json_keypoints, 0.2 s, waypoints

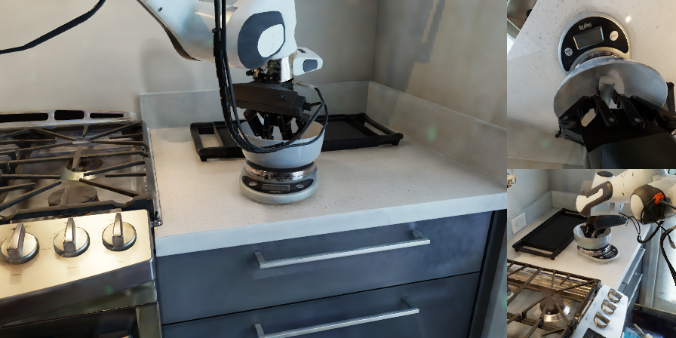R 798 -254 61, 26 -3 -96, 23 97 3, 31. Camera -89 -389 369, 91 19 -36, 21 -98 0
{"arm": {"points": [766.6, -250.7, 177.0, 792.5, -279.2, 60.5, 804.1, -229.0, 62.2]}}

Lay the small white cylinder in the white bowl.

{"arm": {"points": [768.8, -251.1, 177.7, 792.7, -289.1, 62.0, 808.1, -227.0, 62.4]}}
